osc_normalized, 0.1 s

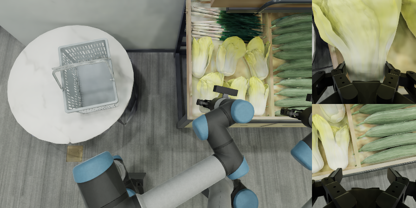R 379 -427 401, 33 -13 -94, -18 -98 7, 85. L 438 -100 300, 32 14 -94, -15 -97 -20, 66. Camera 220 139 1197, 23 0 -97, 1 -100 0

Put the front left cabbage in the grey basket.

[0.000, 0.000, 0.000, 0.000, 0.000, 0.000, -1.00, -0.016, 0.038, 0.112, -0.009, 0.001, 0.039, 0.37]
